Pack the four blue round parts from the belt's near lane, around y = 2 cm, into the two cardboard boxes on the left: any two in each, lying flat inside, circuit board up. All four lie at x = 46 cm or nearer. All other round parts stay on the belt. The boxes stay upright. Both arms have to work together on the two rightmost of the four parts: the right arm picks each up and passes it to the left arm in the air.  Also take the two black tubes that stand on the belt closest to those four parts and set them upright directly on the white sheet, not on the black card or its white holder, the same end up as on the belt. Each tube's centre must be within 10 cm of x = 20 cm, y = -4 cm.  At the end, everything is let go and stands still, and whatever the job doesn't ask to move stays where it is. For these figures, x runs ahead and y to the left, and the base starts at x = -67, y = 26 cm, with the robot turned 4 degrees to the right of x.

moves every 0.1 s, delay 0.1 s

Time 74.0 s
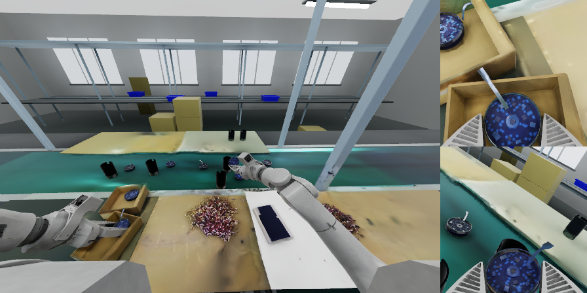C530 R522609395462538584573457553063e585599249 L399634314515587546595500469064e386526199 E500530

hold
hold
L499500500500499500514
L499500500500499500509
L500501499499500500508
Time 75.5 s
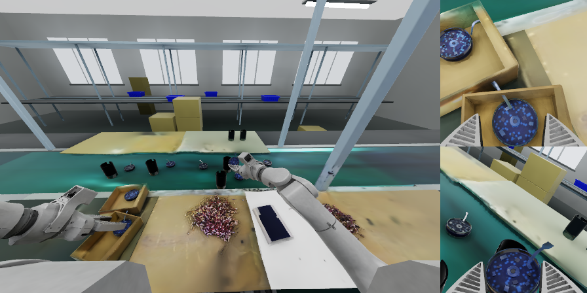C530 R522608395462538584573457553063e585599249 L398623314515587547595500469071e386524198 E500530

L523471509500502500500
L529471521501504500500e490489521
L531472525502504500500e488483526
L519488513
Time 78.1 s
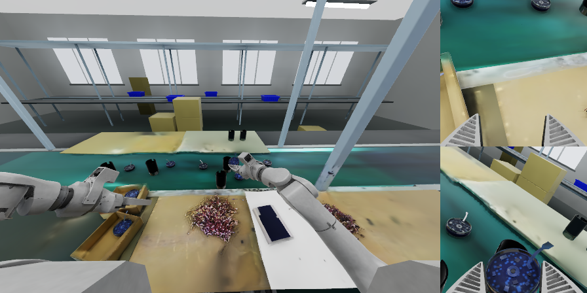C530 R522608395462538584573457553063e585599249 L419616334529579554595481476071e384540209 E500530

L531498541505497488500e503539527
L537495543505499488500e504538532
L542491547505500489500e505536538
L547487548505501490500e506533544
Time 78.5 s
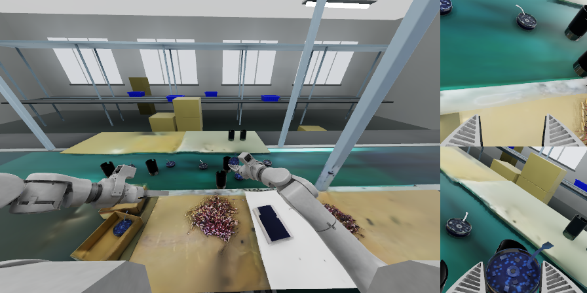C530 R522608395462538584573457553063e585599249 L434619347540571557591467477071e385555220 E500530

L551483548504503490500e507529548
L556479547504504491500e508525553
L558476546504506493500e510519556
L561473543504507494500e511513559
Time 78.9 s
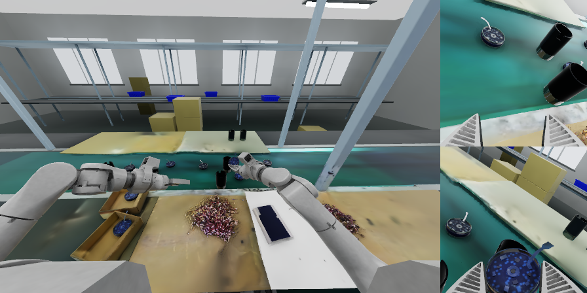C530 R522608395462538584573457553063e585599249 L457617363552564556585456471071e388566240 E500530

L561470540504508496500e512506560
L561469536504509498500e513500561
L558467533505509501500e514493561
L555467529505509503500e515486559
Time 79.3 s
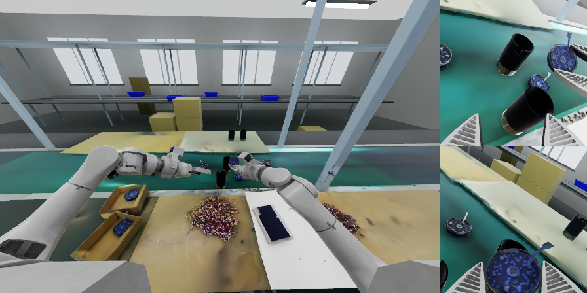C530 R522608395462538584573457553063e585599249 L483611375562561550579453460071e393569263 E500530

L551468525505509504500e515480557
L545470523505509506500e515475554
L538471521505508508500e516470550
L531473519505507509500e515467545
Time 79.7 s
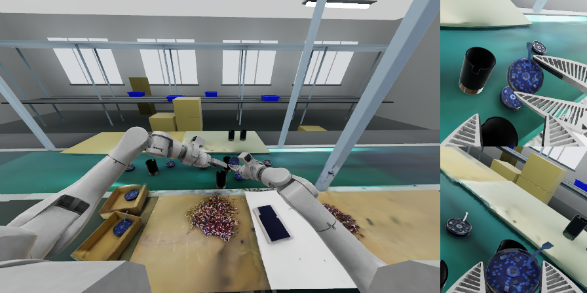C530 R522608395462538584573457553063e585599249 L504604381563564543576461447071e399561284 E500530

L525476518506506510500e515465540
L519478517506505510500e514464534
L513479517506504510500e513463530
L507480518506503511500e513464526
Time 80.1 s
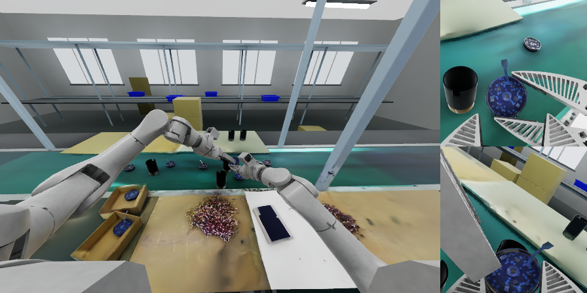C530 R522608395462538584573457553063e585599249 L514599385557571541575476438071e405549300 E500530

L503481517506502510500e512465522
L500483515505502509500e511468517
L497485515505501509500e509471514
L496487513504500508500e508475511
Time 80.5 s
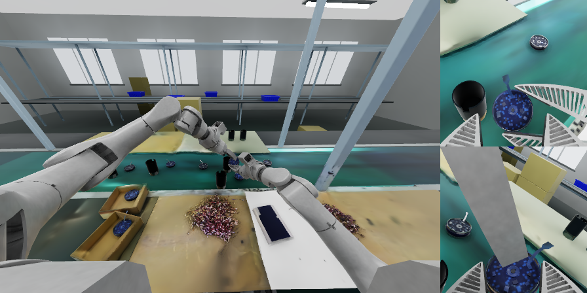C530 R522608395462538584573457553063e585599249 L515596390548576544575491435071e410537308 E500530

L496488511503500506500e506480507
L496490509503500504500e504485505
L497493505502500502500e501491502
L498495503e500495501
